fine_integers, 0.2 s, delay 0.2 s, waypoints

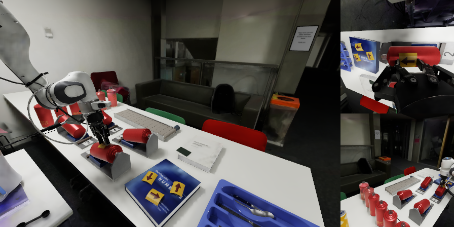R 368 -176 140, 2 -31 -95, -6 95 -31, 56. Camera 107 -782 570, 72 56 -41, 62 -79 2
36823,-17594,13965,-1032,30937,-4848,5649

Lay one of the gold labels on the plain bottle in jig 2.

37048,-17719,13345,-996,30884,-4778,1610
